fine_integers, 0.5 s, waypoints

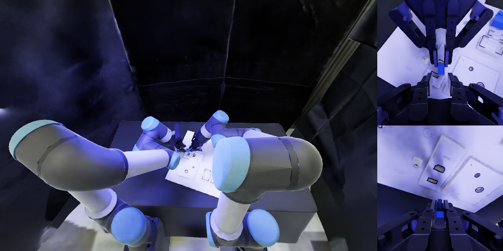R 419 16 102, -8 52 -85, -99 -15 0, 11. L 413 63 114, 8 -52 -85, -99 -15 -1, 26. Camera -120 5 932, 65 3 -76, 2 -100 -2
41872,1564,10215,-20646,17725,5837,1123,41288,6343,11437,20657,-17761,5930,2620

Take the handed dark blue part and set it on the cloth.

41872,1564,10213,-20626,17742,5830,0,41288,5679,10063,20700,-17759,5903,2362
